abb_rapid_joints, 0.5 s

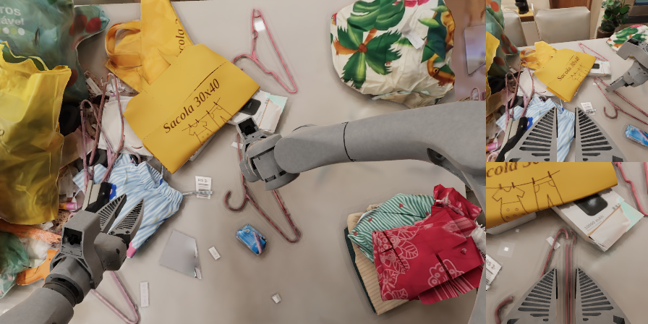R joints 38 -20 -124 -103 137 -15 -48, 441 39 18, 25 14 -96, 47 -88 -1, 33. L joints 126 30 -56 -166 -67 50 8, 301 286 205, 69 -16 -71, -23 -97 0, 32. Camera 175 -27 1056, 24 9 -97, 2 -100 -9
T_ROB_R: MoveAbsJ [37.9,-19.7,-123.9,-102.9,137.0,-15.0,-47.8], vmax, fine, tool0;
T_ROB_R: g_MoveTo 33.3;
T_ROB_L: MoveAbsJ [126.2,29.6,-55.8,-166.3,-66.6,50.1,8.1], vmax, fine, tool0;
T_ROB_L: g_MoveTo 32.2;

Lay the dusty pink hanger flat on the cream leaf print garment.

T_ROB_R: MoveAbsJ [38.8,-18.8,-125.1,-102.6,137.3,-14.0,-46.9], vmax, fine, tool0;
T_ROB_R: g_MoveTo 34.2;
T_ROB_L: g_MoveTo 34.0;
